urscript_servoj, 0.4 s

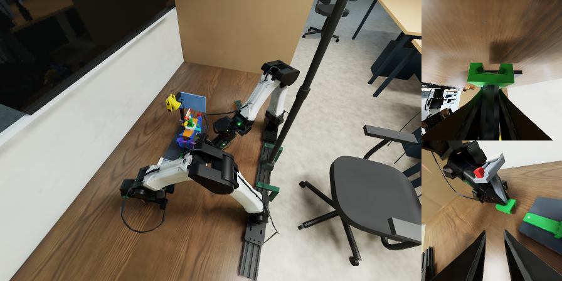R joints 53 101 46 31 0 25, 288 139 124, 54 73 -42, 62 -69 -38, 29. L joints 12 122 86 -59 45 -80, 396 215 68, 9 -70 -71, 99 9 4, 23. Camera 117 508 782, 19 -59 -79, -95 -31 0
servoj([0.9316, 1.7620, 0.8059, 0.5324, 0.0025, 0.4294]) # right
rq_move(177) # right
servoj([0.2118, 2.1264, 1.5063, -1.0321, 0.7918, -1.4020]) # left
rq_move(195) # left

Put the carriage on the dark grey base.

rq_move(178) # right
servoj([0.1543, 2.1411, 1.4599, -0.9768, 0.7918, -1.4581]) # left
rq_move(231) # left
